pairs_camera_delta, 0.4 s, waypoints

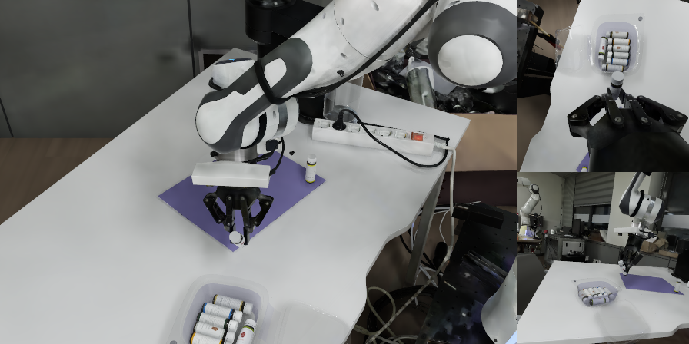R -36 127 1131, 3 94 35, -98 -5 19, 23. Camera 962, 0 -76 -65

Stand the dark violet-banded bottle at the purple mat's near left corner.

position x=-17 y=-40 z=+109 rotation rx=-32.0 ry=-5.7 rz=+8.5 grip=-23
